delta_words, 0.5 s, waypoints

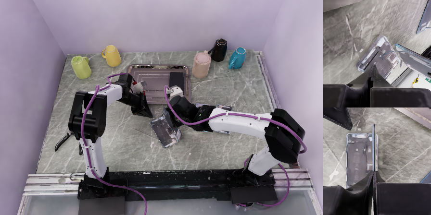R 33 856 448, -40 70 59, 87 8 49, 2. L -68 922 502, 69 72 6, 73 -69 -4, 0. Camera 965, -1 86 51, 100 2 0

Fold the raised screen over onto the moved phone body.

R left 2 down 1 away 8 tipaway 1 cw 1 tipright 2 close 2 L right 3 down 7 near 7 tipnear 1 cw 2 tipright 2
